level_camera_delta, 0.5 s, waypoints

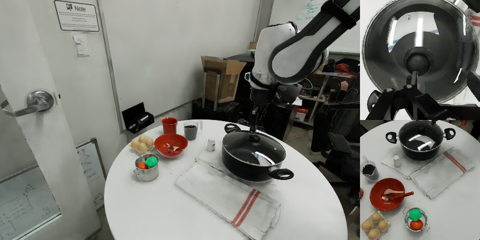R 284 325 566, 6 100 3, -62 6 -78, 66. Camera 533, 0 46 89, 100 -1 0

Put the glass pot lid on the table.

R514525526496499507502
